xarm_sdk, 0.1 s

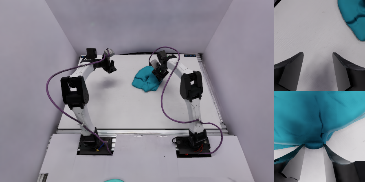R 478 -150 37, 22 18 -96, 75 -66 5, 37. L 527 222 138, 54 -67 -52, -78 -62 -2, 61. Camera -123 25 859, 51 2 -86, 0 -100 -2
right.set_servo_cartesian([478.4, -150.0, 37.3, 177.1, -16.4, 49.2])
right.set_gripper_position(363)
left.set_servo_cartesian([526.9, 222.3, 137.6, -178.1, -58.9, -53.3])
left.set_gripper_position(605)

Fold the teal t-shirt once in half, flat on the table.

right.set_servo_cartesian([471.5, -162.0, 39.7, 176.9, -16.2, 49.1])
right.set_gripper_position(0)
left.set_servo_cartesian([526.9, 222.2, 137.5, -178.2, -59.0, -53.2])
